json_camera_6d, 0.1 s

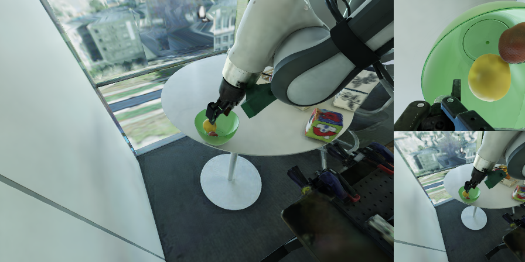R 75 -46 531, -18 53 83, -76 46 -45, 66. Camera 448, -8 -70 -71
{"arm": {"position": [0.075, -0.046, 0.531], "rotation": [0.623, 0.714, -0.320, -0.762, 0.462, -0.454], "gripper": 0.066}}

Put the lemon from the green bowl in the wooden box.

{"arm": {"position": [0.058, -0.028, 0.564], "rotation": [0.656, 0.667, -0.353, -0.748, 0.511, -0.424], "gripper": 0.065}}
